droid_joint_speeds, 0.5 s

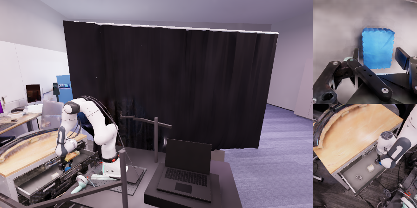R joints 7 32 -1 -140 2 172 0, 452 46 -188, -1 0 -100, -7 100 0, 64. Camera -738 932 755, 31 -92 -24, -95 -32 0

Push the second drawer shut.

[0.00, 0.00, 0.00, 0.00, 0.00, 0.00, 0.00, 0.24]
